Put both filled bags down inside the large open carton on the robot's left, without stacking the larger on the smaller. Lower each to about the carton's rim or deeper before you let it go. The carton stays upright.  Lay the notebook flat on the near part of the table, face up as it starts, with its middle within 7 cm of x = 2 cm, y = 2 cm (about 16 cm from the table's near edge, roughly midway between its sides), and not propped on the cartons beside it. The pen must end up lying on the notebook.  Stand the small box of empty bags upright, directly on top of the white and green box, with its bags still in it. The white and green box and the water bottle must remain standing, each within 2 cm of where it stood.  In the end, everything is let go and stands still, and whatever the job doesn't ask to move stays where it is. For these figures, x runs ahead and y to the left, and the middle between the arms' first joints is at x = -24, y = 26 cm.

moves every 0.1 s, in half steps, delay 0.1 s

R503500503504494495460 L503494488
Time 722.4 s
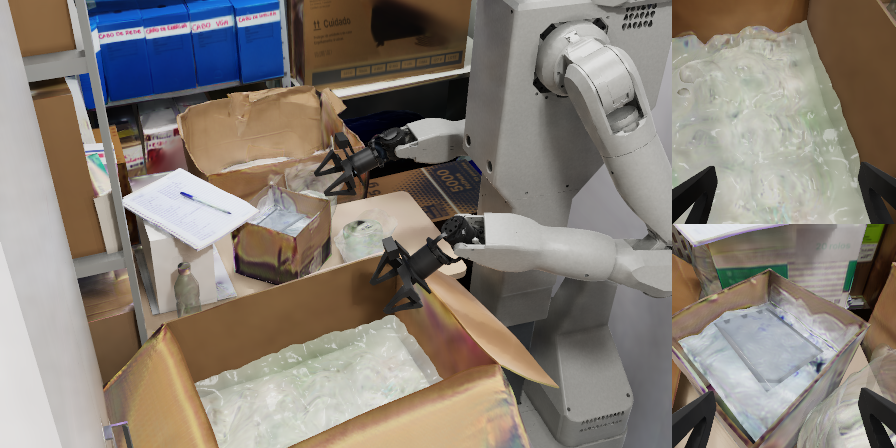C536 R486795702412538473471501596090e639781744 L518793589423561482475497597089e667781601

R505500504507488491460 L511494476498498499500
R510498509512478487474 L516488459497496503500
R510496515515472483495 L521482450497496503500e526472445
R512498518518470480500 L526484445498496501500e531464434
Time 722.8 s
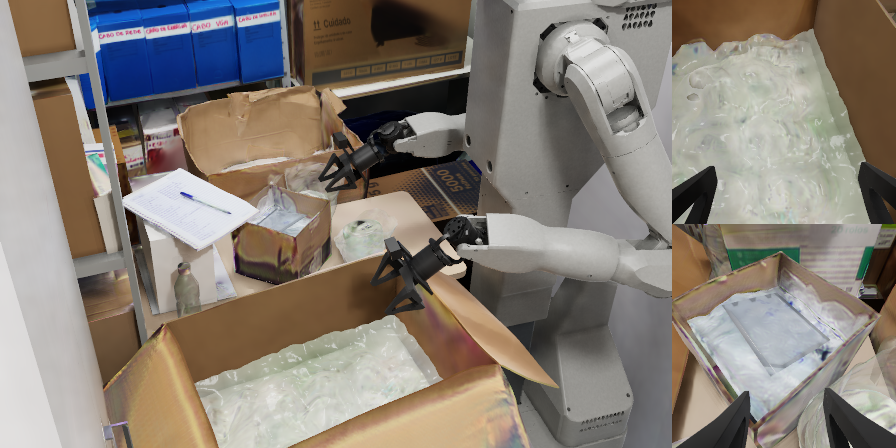C536 R489796703419547466461500592047e637781751 L519790584422559480473497596089e668780599

R511498520518470480500 L525480441495496503500
R512496516516468482500 L524478438495496505500
R509494519518470482500 L523484448497496503500e529468456
R509496519520470481500 L524486451e529464450
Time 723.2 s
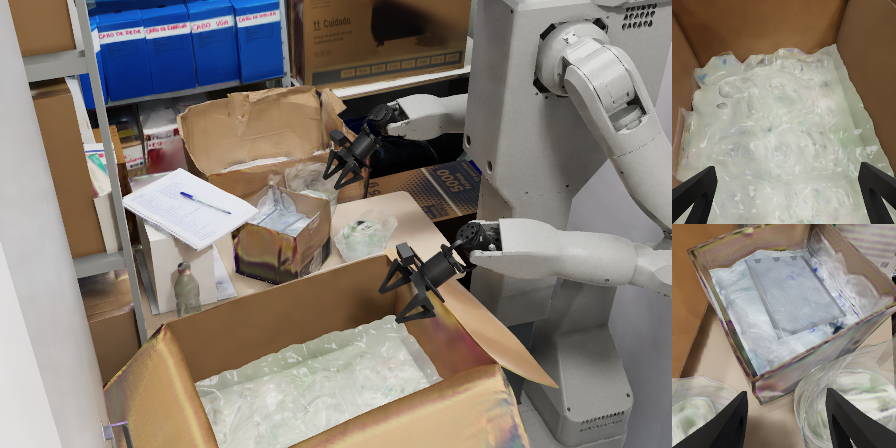C536 R493797706436563456443499582049e628778769 L523785572421556476470498595089e673774589

R510496517518468480500e416458611 L524482444496496501500
R509494519518468482500e409446616 L524478438495494503500
R513498520519466478500e383410650 L522482450497496503500e527466464
R510500515515474483500e404422620 L521486456498498501500e528462460
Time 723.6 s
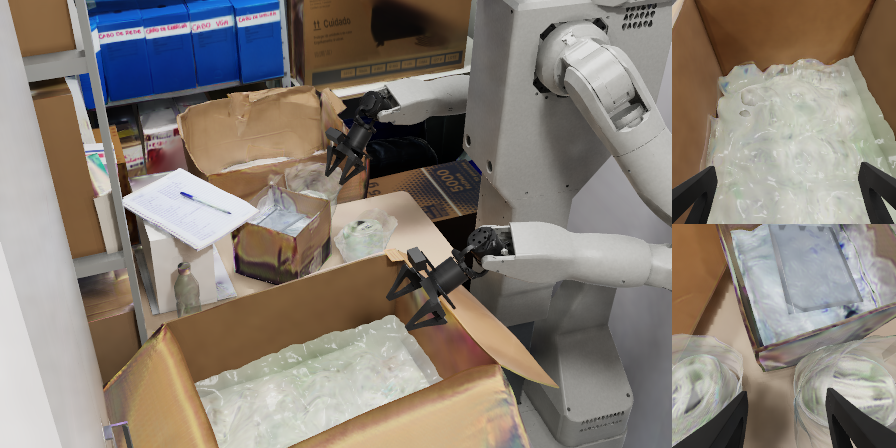C536 R495796709452573452429500571049e615772787 L526779561420553473467499594089e677769583

R505500512512482489500e426436591 L520488458496498501500
R499500512510490494500e446450566 L515488461
R495502511507494498500e466466540 L511500482
R496502507 L510502486500498500500e514480481
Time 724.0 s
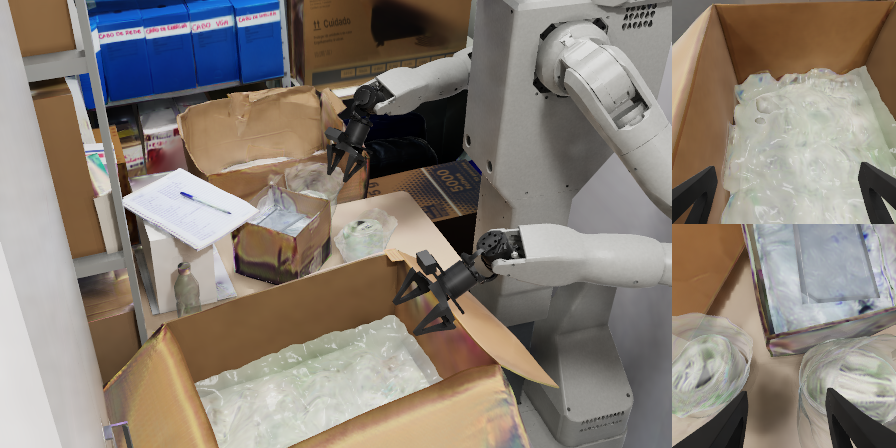C536 R497795710461578452423500563049e605763800 L529775553419551470466500594089e680764578

L511500484e514478479
L510500480
Re484482520 L510498480
Re480476526 L509500484500498500500
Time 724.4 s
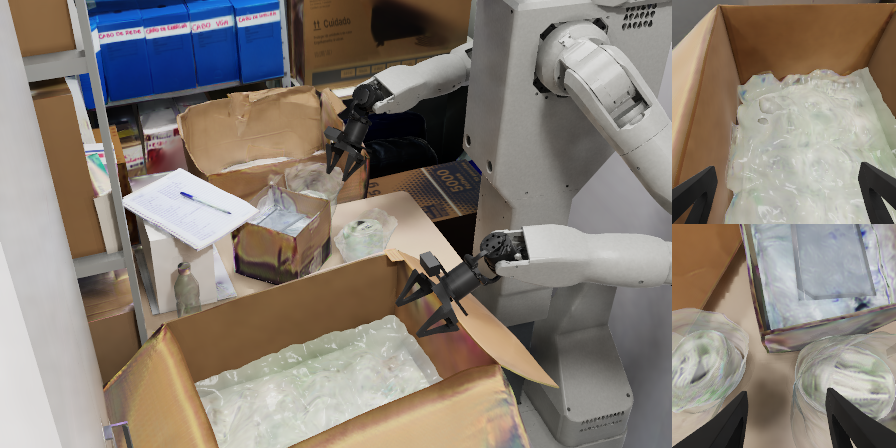C536 R497795710461579452423501563049e603761803 L530775551419550470465499594089e682762575

L508500486
R493500504 L508500486e510484488
L508502488e510484486
Re483478522 L507504491
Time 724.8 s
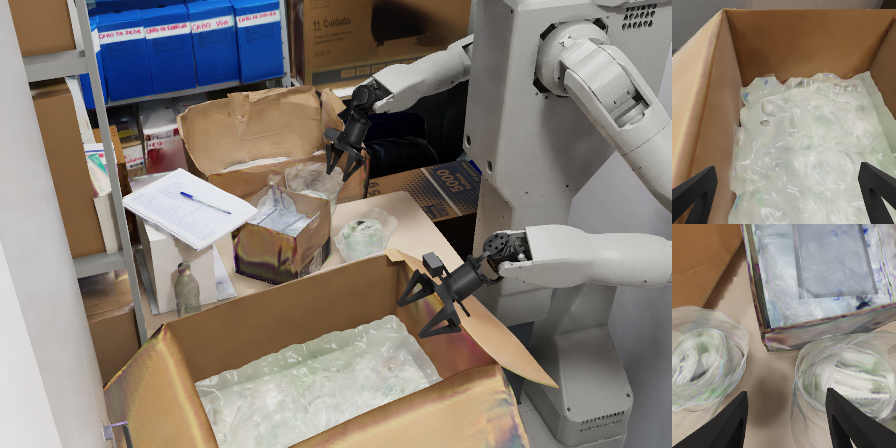C536 R496796711462579452422500562049e601758805 L531773549419550470465499594089e682761575

Re486478521 L505506495
L505506497
R497498503 L503506497
L503506497
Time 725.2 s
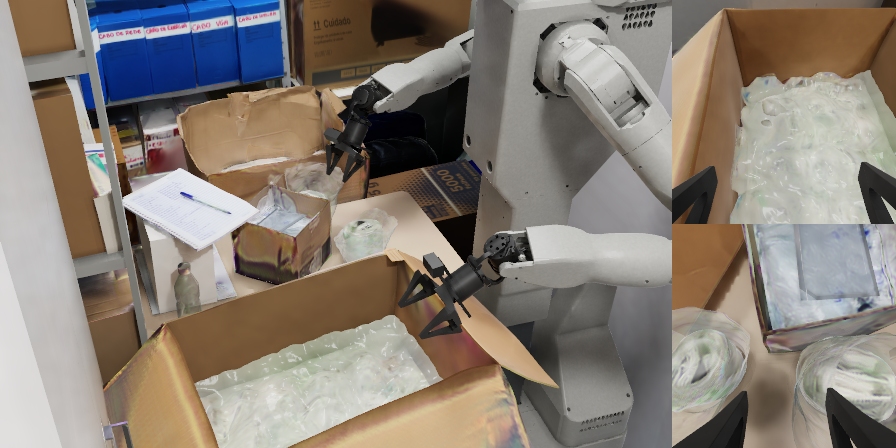C536 R496796710462579452422500562049e599756807 L531773549419550470465499594089e683760573

L503504497
hold
hold
hold
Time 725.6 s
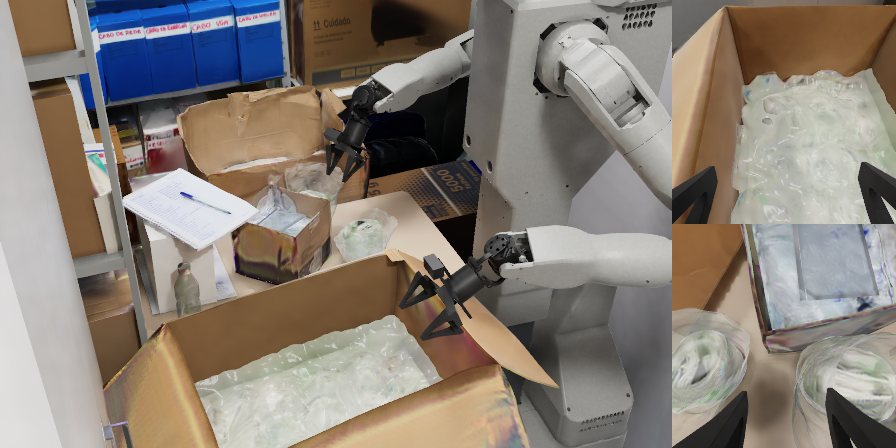C536 R497796710462579452422500563049e599756807 L532774549419550470465499594089e683759573

hold
R501504504500494500500
R504506509500486500500
R504510522500474500500e452416565
R504516530502466501500e438394574
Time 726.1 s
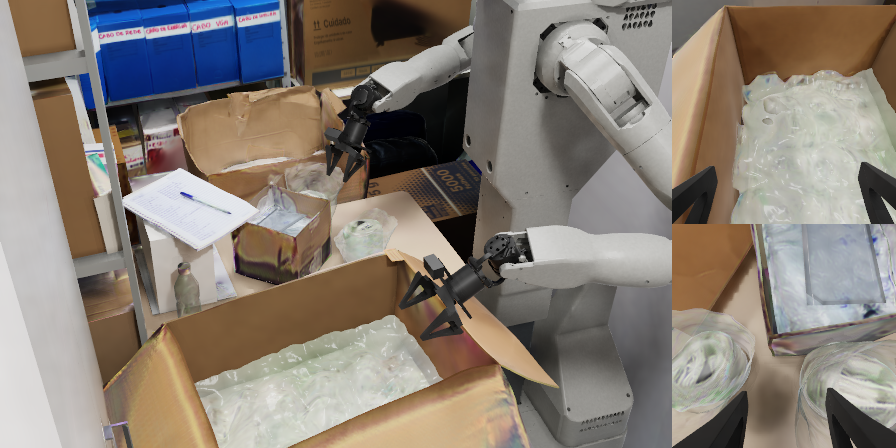C536 R496795710464578448419501558049e596752810 L532774549419550470465499594089e683759573

R507528535504458501500e430390570
R508536538504454501500e432400556
R504544530504466501500e450438531
R498546522504482499500e470474510
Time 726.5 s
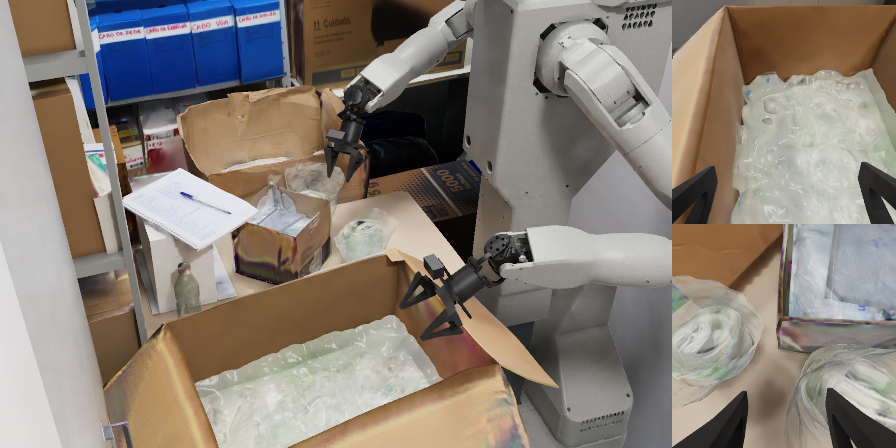C536 R498800713476577441408501538049e587739820 L532774549419550470465499594089e683759573

R495538509504492499500
R492514498
R491508495
R495512496
